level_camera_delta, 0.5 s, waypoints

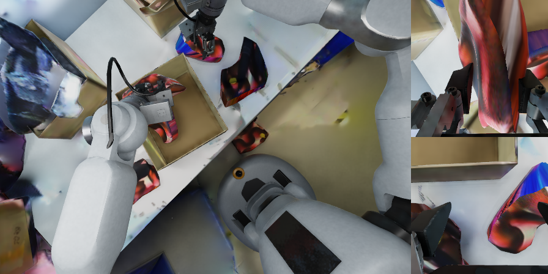R -49 702 353, -25 95 -16, -47 2 88, 91. L -185 617 168, -5 88 46, 13 47 -87, 36. Camera 926, -3 100 4, 100 3 0

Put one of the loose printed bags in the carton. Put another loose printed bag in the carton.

R527536561495542506501 L535509555503503500464
